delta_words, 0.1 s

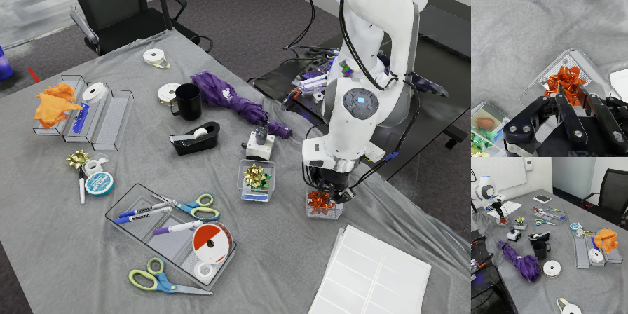R 241 798 501, 0 100 0, 63 0 -78, 26. Camera 852, 0 78 63, 100 0 0

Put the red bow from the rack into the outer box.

R right 1 away 4 tipaway 0 open 41
